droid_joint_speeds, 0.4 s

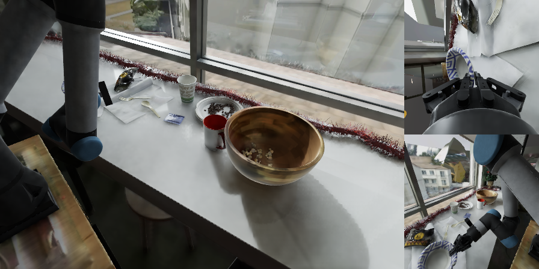R joints -177 -40 149 -225 -30 29, 324 366 79, 17 88 -45, -8 -44 -89, 11. Camera 137 -539 587, 52 53 -67, 73 -68 2

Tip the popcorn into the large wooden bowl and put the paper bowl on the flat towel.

[0.26, -0.10, -0.04, 0.23, -0.38, 0.01, 0.87]
